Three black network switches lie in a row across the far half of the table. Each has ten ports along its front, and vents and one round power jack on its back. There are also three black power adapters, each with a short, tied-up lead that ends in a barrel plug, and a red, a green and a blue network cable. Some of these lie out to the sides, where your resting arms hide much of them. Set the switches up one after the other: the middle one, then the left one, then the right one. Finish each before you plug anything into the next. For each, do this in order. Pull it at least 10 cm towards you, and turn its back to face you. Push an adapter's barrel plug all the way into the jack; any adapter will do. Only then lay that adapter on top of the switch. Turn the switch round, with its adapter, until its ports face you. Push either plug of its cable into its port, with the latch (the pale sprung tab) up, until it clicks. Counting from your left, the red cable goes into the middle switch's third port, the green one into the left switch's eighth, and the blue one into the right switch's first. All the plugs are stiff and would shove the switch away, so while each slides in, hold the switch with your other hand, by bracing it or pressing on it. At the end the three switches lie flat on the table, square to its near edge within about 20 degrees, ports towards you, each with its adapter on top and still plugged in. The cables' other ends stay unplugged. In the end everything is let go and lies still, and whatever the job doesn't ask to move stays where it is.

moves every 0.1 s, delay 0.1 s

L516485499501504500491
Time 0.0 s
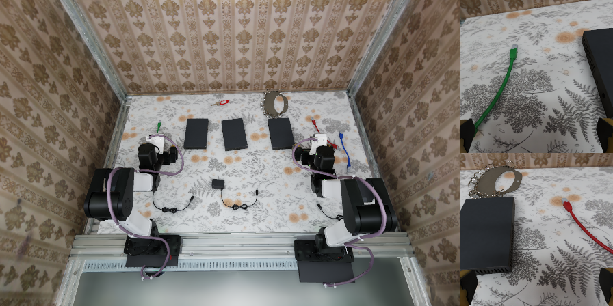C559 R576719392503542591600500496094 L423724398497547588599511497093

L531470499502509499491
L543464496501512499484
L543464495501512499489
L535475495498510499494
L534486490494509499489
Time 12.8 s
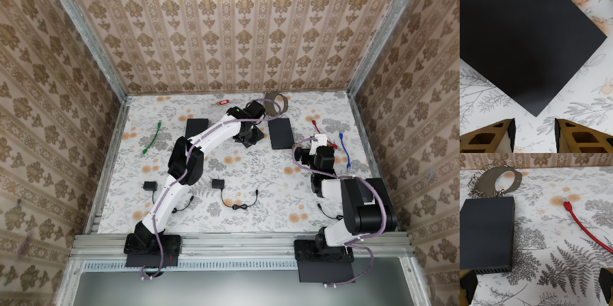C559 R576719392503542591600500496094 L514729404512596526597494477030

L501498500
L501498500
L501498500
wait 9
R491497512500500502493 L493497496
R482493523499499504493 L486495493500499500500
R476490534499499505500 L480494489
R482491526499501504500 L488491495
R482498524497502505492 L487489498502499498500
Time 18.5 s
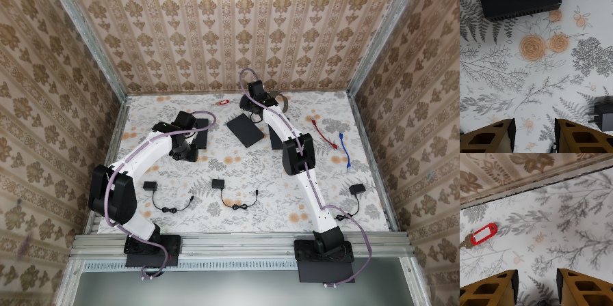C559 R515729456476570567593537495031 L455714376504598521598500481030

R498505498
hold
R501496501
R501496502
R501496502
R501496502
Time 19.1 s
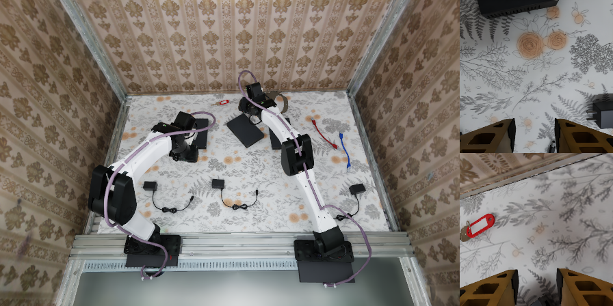C559 R514732455475572565593537495031 L455714376505598521598499481030

hold
R502501500
hold
R502501500
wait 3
R501507501501502498500
R502512501501503497500
R502512502501504497500
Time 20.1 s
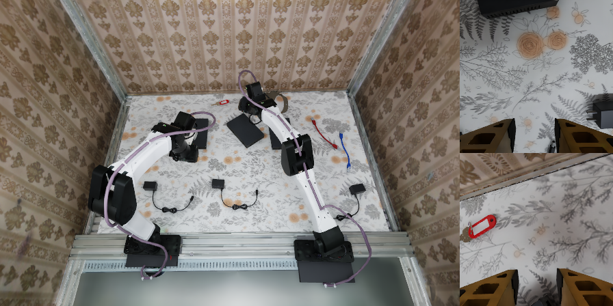C559 R514732455475572565593537495031 L455714376505598521598499481030

R501509503502503498500
R500509504503503498500
R500512503502503498500
R500510503502503498500
R499508504502503498500
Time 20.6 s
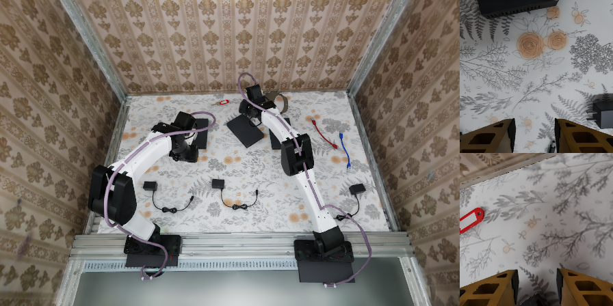C559 R515735454476573564593536493031 L455714376505598521598499481030

R499511504502502498500
R499511503502502498500
R498507504502502498500
R498503504503502499500
R498502504503502499500
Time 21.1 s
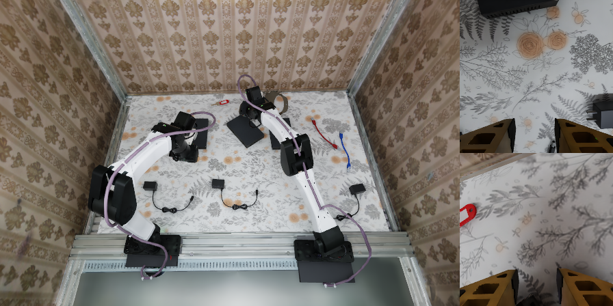C559 R515738454477574563593535493031 L455714376505598521598499481030

R498500504504502499500
R498500504503502499500
R499501503503502499500
R499499503
R500500503
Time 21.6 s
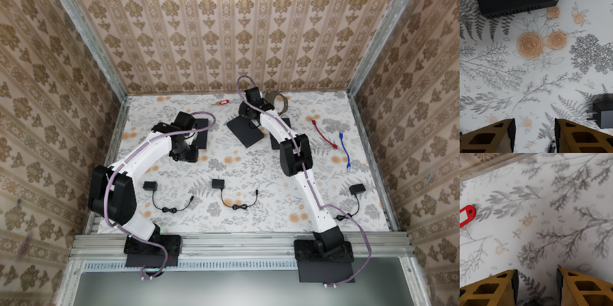C559 R514739454478573565593535493031 L455714376505598521598499481030

R502500501
hold
R501502499
hold
hold
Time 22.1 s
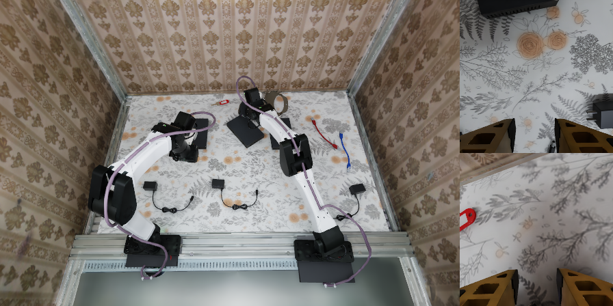C559 R514739455479572566593535492031 L455714376505598521598499481030

hold
R498485498
R496471497502499501500
R489480489497495500500
R483489481493492499500
R478496471489488497500
R474504465486485497500
R479507468487486497500
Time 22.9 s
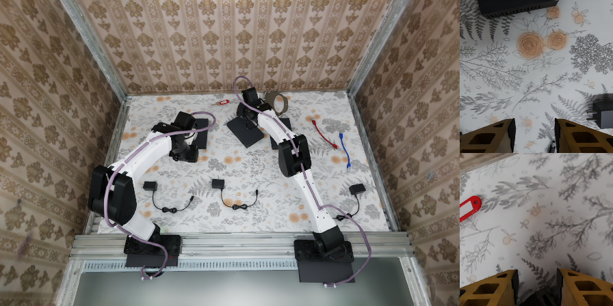C559 R511738451478576562594533493031 L455714376505598521598499481030

R479510462485485496500
R478515455483483495500
R476504450484480494500
R475492447485479494500
R478494441485477493500
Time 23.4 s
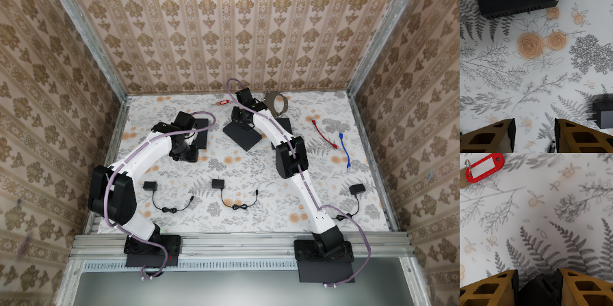C559 R504738444474581552596528503031 L455714376506598521598499481030

R482497436484476492500
R485496438486475492500
R486495443489475493500
R490494444489475493500
R493493443489475492500
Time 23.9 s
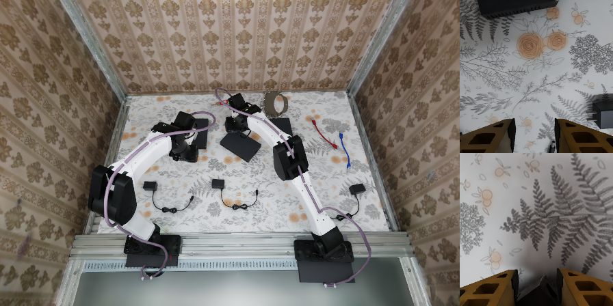C559 R497740428472588538595521523031 L455714376506598521598499481030

R495491443489476491500
R497489443489476490500
R500489443489477488500
R505487444489478486500
R509485445489479485500
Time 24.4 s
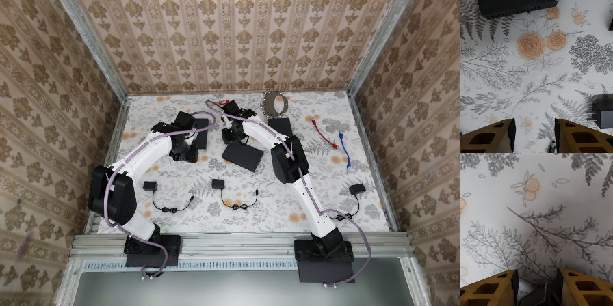C559 R494742413475594524589512544031 L455714376506598521598499481030

R513483445489480484500
R516481449490482484500
R518480452490484484500
R517480461492487487500
R516480468493490490500
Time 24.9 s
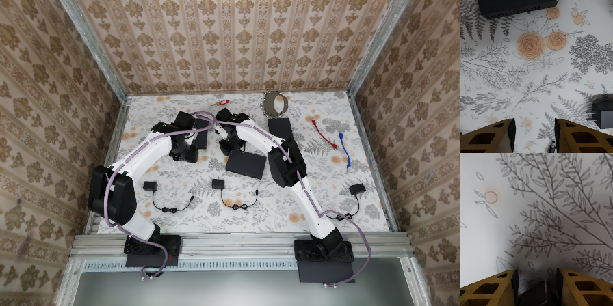C559 R494742399486598512580504560031 L455714376506598521598499481030

R513476478496493494500
R511473485497495496500
R509470488498497498500
R508468490498497498500
R509460488496498497500
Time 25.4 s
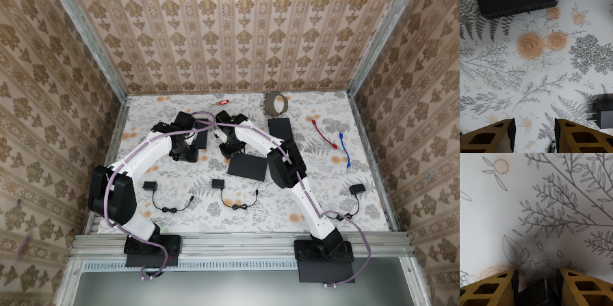C559 R496742395490599509577502564031 L455714376506598521598499481030

R510451487495499496500
R509457488496499497500
R511473485495499496500
R514488481493499495500
R512489483494499496500
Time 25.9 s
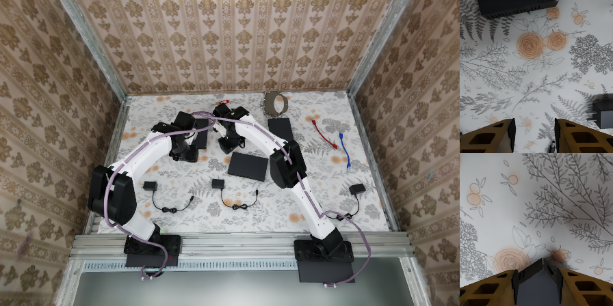C559 R495733396490599510577501564031 L455714376506598521598499481030

R510488485495499497500
R509488486495499497500
R508488487496499497500
R506488490497499498500
R503488494
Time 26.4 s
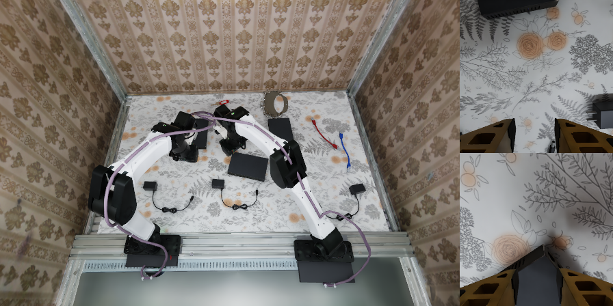C559 R498733393494600506577501564031 L455714376506598521598499481030

R500488498
R498489501
R497493502
R498498501
hold
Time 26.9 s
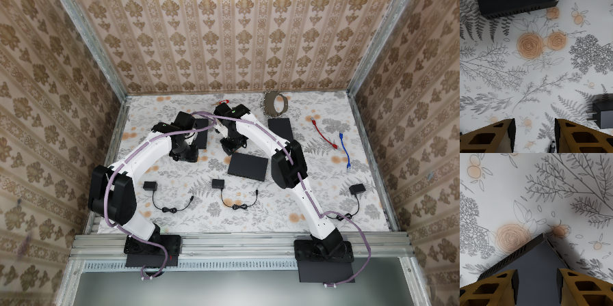C559 R498730392494600505577501564031 L455714376506598521598499481030

R499502500
R499502500
R499502500
R499502500
R500502500
R500502500
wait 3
R500502500
R500502500
R506502501498502501500 L514500494504499499500
R511502502497504502500 L528499489508498498500
R516502504496506502500 L536499485511497498500
R517499505496507504492 L538502484513496498500
R520496508496509505492 L535505488514493498500
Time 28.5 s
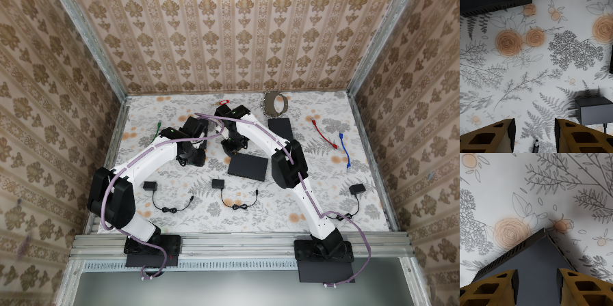C559 R500731391495600502577502564029 L464714372507597524598498479030

R520496507496509505500 L534508491514492498500
R518496507496509505500 L534511491513491498500
R516497505495509505500 L534513492513491499500
R516498504495510505500 L534517492512491500500
R513498502496508504500 L521517496509492501500
